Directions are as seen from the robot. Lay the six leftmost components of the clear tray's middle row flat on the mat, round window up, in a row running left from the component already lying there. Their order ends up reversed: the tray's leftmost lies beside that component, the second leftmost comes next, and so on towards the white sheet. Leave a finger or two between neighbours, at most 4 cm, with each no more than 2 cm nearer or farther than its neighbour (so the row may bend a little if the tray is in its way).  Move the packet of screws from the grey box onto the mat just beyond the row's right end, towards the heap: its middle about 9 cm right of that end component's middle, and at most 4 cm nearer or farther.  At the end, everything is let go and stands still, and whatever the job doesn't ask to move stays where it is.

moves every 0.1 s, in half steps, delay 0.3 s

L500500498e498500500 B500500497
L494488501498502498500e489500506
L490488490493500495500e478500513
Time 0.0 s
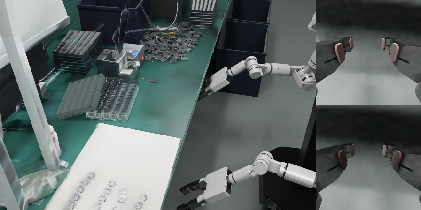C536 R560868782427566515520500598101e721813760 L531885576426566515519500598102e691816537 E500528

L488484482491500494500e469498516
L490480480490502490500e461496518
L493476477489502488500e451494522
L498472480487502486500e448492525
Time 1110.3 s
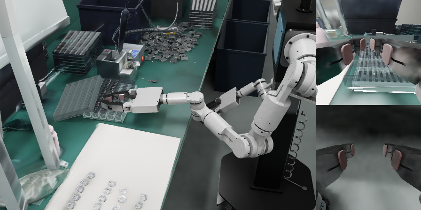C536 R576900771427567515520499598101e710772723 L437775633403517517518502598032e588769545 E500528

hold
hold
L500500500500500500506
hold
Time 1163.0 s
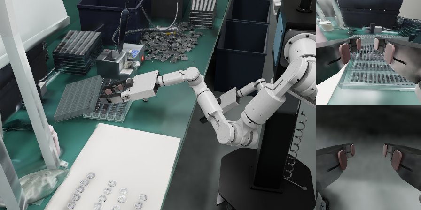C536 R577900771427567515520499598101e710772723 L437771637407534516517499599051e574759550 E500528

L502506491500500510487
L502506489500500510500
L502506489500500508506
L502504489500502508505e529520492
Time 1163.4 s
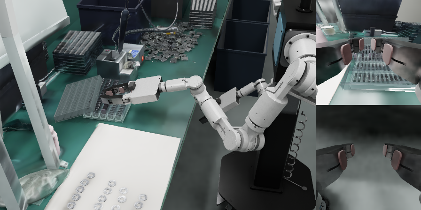C536 R576900771427567515520499598101e710772723 L438771636405526517517500598032e580764547 E500528

L502502491500502508500e530520496
L500506490499500506500
L499506496499500504495
L499506496
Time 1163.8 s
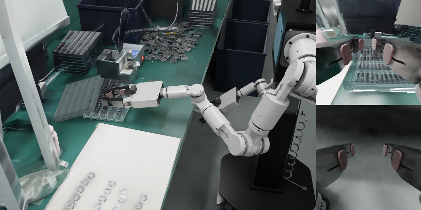C536 R576900771427567515520499598101e710772723 L438771633404521517518502598037e584767545 E500528

L500504498
L500504498500500500505
L500504498e512506508
L500504498e512506508
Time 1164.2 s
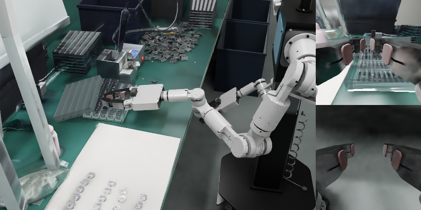C536 R576900771427567515520499598101e710772723 L438773633403519517518502598031e586768544 E500528

L500506498
L500502498
L500502498500500502505
L500504498
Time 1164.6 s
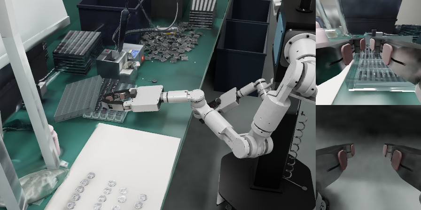C536 R576900771427567515520499598101e710772723 L437774632403519517518502598025e587769545 E500528

L500506498
hold
hold
L500498500498500500505
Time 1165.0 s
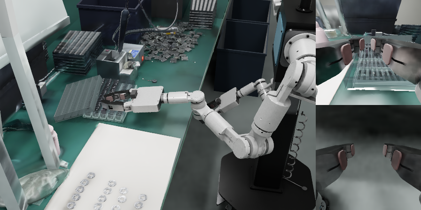C536 R576900771427567515520499598101e710772723 L438775633403518518518502598025e588769544 E500528

hold
hold
hold
L500500500500500500506
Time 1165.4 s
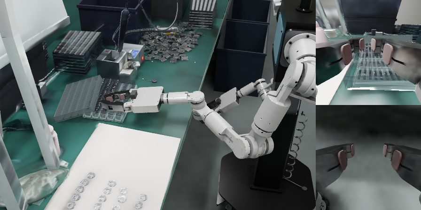C536 R576900771427567515520499598101e710772723 L438775633403518517518502598028e588769544 E500528

L500500500500500500505
hold
hold
hold
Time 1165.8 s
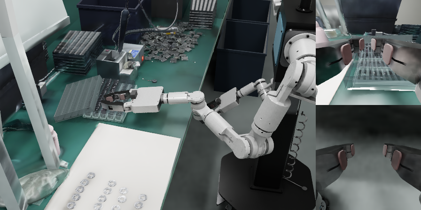C536 R576900771427567515520499598101e710772723 L438775632403518517518502598032e588769544 E500528

L500500500500500500505
hold
hold
hold
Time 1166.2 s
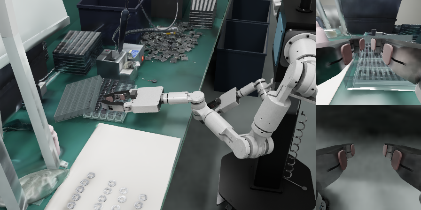C536 R576900771427567515520499598101e710772723 L438775632403518517518502598033e588769544 E500528

hold
L500498500500500500506
hold
hold
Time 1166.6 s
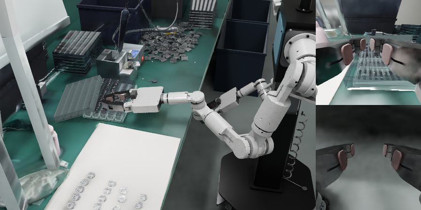C536 R576900771427567515520499598101e710772723 L438775632403518517518502598030e588769544 E500528

hold
hold
L500500500500500500505
hold
